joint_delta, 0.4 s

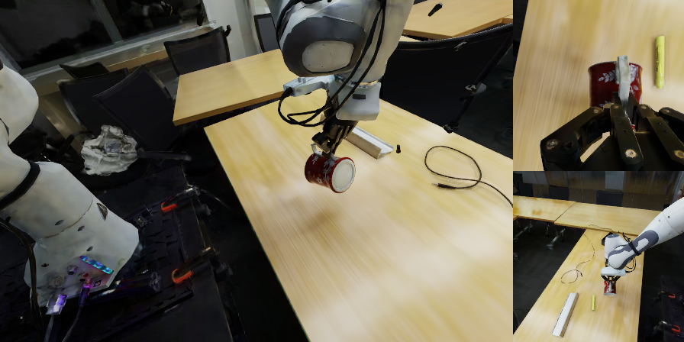R joints -12 26 4 -119 17 138 54, 563 -44 179, -6 25 -97, 98 21 0, 13. Camera 272 -415 558, 20 72 -67, 90 -40 -17

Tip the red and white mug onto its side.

R401613551611598375366487
